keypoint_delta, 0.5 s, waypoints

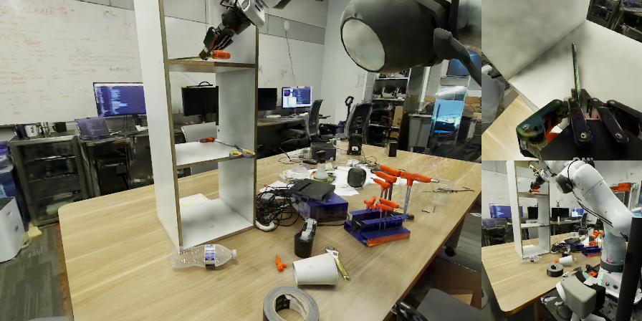R -110 -101 813, -72 65 26, 33 -2 94, 9. Camera 536, 0 28 96, 100 0 0

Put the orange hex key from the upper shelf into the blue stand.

R640463373500499503493500487
